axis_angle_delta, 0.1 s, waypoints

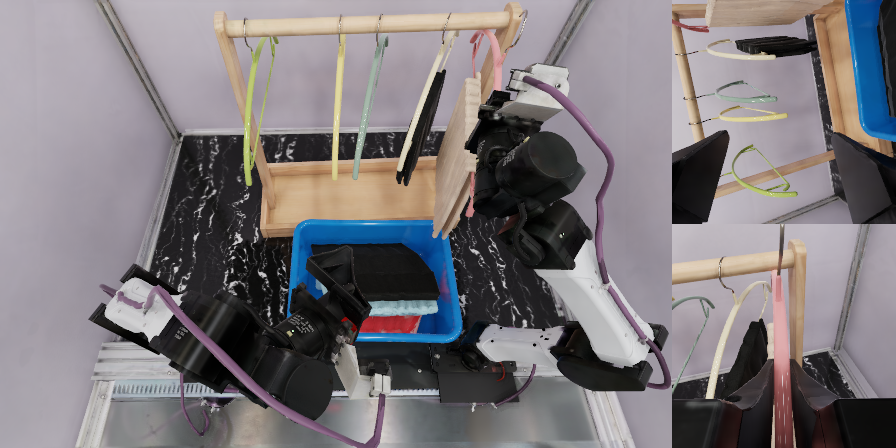R 272 -221 559, 97 -22 14, -22 -98 -2, 11. L 33 16 457, 63 -69 -36, -34 17 -93, 88. Camera -165 22 957, 50 0 -87, -1 -100 -1

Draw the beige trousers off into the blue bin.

right position: -4.3 -1.8 -0.2; rotation: -0.36 0.35 0.86 10.9; gripper: 0.0
left position: 0.0 0.0 0.1; rotation: 0.65 -0.75 -0.14 0.3; gripper: 8.8
